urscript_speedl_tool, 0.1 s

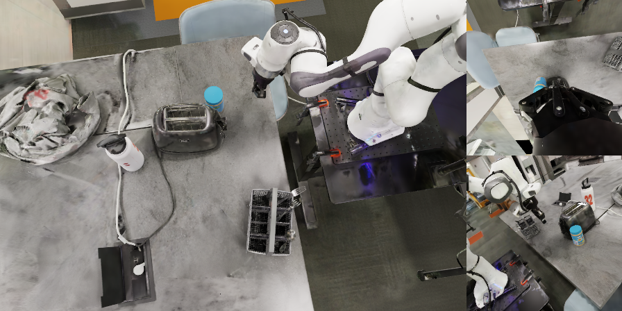R 76 1153 545, -16 99 1, 3 2 -100, 0. Camera 1423, 0 97 26, 100 0 0

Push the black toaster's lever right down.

speedl(in_tool([-0.090, 0.071, 0.083, 0.03, -0.02, -0.04]), a=5)
rq_move(255)
